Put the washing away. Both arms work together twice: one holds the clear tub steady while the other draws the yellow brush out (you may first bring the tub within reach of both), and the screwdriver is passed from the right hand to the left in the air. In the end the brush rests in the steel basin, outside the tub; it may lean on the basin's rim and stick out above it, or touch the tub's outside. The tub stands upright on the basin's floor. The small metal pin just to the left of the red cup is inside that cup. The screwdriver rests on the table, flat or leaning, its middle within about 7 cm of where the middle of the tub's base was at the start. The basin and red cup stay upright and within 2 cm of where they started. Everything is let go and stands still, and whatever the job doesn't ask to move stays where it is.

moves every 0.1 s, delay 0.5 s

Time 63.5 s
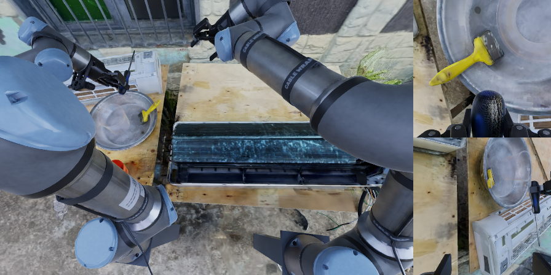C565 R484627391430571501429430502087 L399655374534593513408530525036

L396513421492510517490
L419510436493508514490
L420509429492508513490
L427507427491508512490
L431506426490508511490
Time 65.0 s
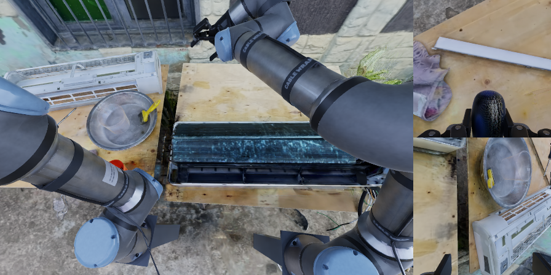C565 R484627391430571501429430502087 L327665323495600495412498547036

hold
hold
hold
L499509501
L497532502
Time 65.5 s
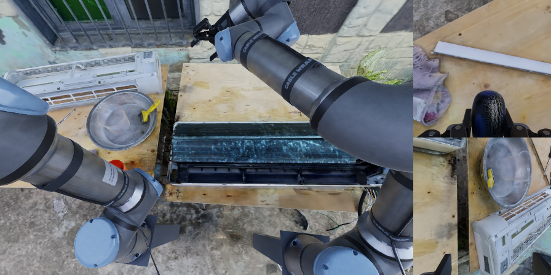C565 R484627391430571501429430502087 L327665322494600494412497547036

L497561503
L498587502
L502596500
L504585498
L505561498
L504538498
L503521499
L502511500
L501505500
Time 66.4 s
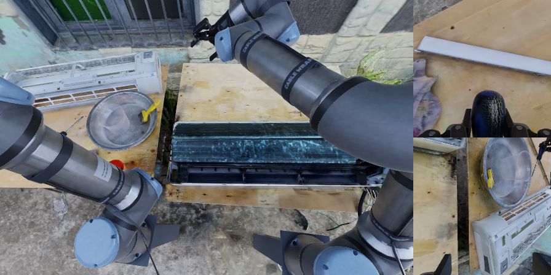C565 R484627391430571501429430502087 L326685322494600494412497547036

hold
L500498501
L500497501
L500496501
L500496501
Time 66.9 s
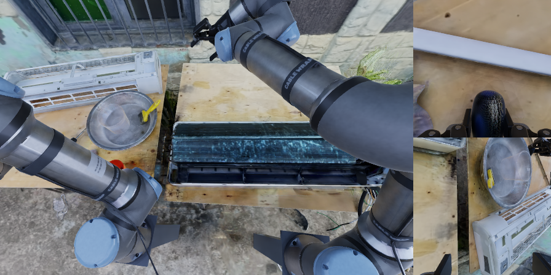C565 R484627391430571501429430502087 L327695322494600494412497547036

L499496501
L499497501
hold
hold
hold
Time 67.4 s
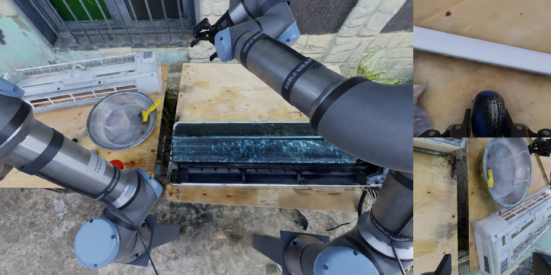C565 R484627391430571501429430502087 L327696322494600494412498547036

hold
L500502499
L500503499
L500504499
L501505499
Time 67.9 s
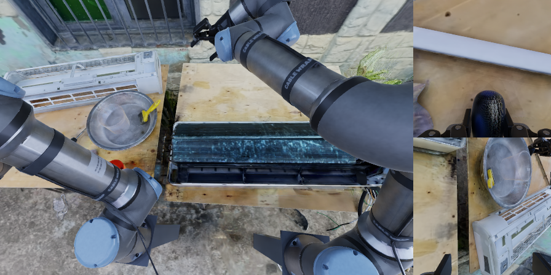C565 R484627391430571501429430502087 L327695322494600494412497547036

L501506499
L501506499
L501506499
L501506499
L501506499
L501506499
L501505499
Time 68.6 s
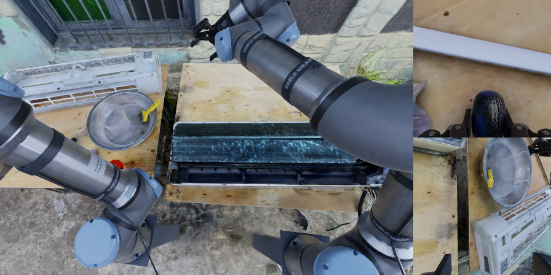C565 R484627391430571501429430502087 L327695322493600495412497547036

L501504499
L501503499
L501502499
L501502499
hold
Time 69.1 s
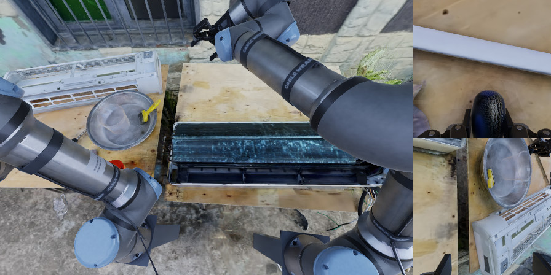C565 R484627391430571501429430502087 L327697322493600495412497547036

hold
L500501499500500499520
L500501499500500499520
L500501499500500499520
L501501499500500499520
L500500500500500500516
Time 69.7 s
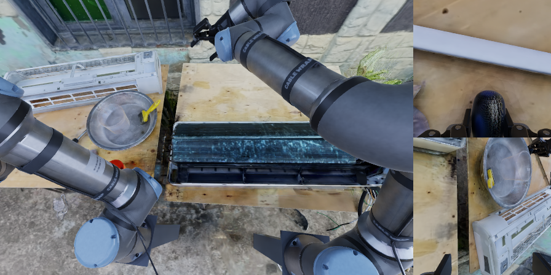C565 R484627391430571501429430502087 L327697322494600495412497547036

hold
hold
hold
hold
L498484501
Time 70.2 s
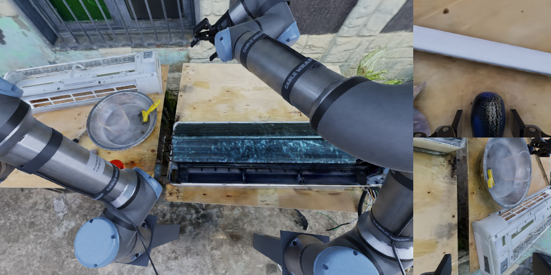C565 R484627391430571501429430502087 L327698322494600494412498547055

L497450502
L498416501
L500407500
L502424499
L503449499
L502472499
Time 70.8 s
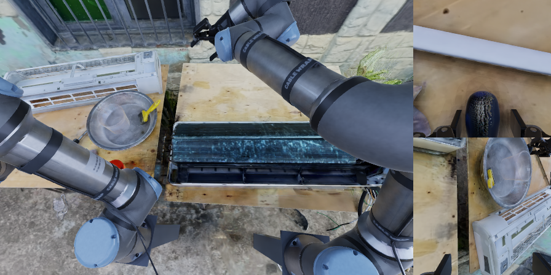C565 R484627391430571501429430502087 L327696322494600495412498547056

L501486499
L500493500
L500497500
hold
hold
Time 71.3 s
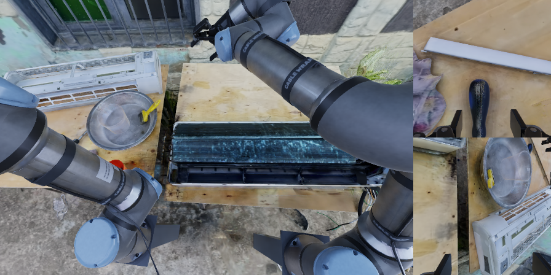C565 R484627391430571501429430502087 L327674322494600495412497547056

L500502500
L500502500
L500502500
L500502500
L501503500
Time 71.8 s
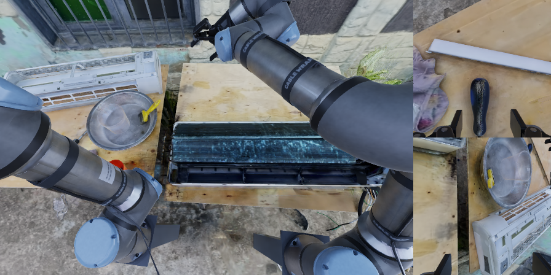C565 R484627391430571501429430502087 L327672322494600495412497547056

L501502499
hold
hold
hold
hold
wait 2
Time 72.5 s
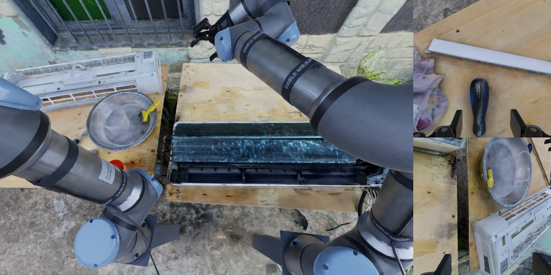C565 R484627391430571501429430502087 L327672322494600495412497547056

hold
hold
hold
hold
hold
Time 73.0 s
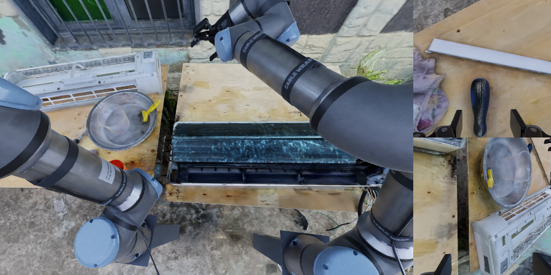C565 R484627391430571501429430502087 L327673322494600495412497547056

hold
hold
hold
hold
hold
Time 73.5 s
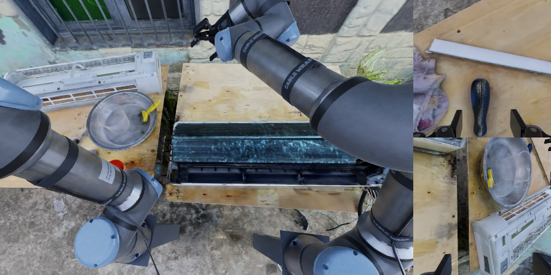C565 R484627391430571501429430502087 L327672322494600494412497547056

done
